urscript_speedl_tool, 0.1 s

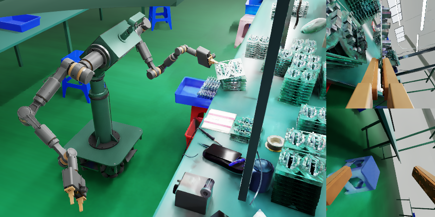R -366 1090 908, 27 22 -94, -26 -92 -29, 72. L 359 934 1970, 72 9 -69, -21 -91 -35, 3. Base. Camera 1099, 0 55 83, 100 0 0

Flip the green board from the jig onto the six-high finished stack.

speedl(in_tool([0.000, 0.000, 0.000, 0.00, 0.00, 0.00]), a=5) # right
rq_move(0) # right
speedl(in_tool([0.119, -0.066, -0.072, -0.07, 0.17, -0.98]), a=5) # left
rq_move(255) # left
set_base([0.000, 0.000, 0.00])
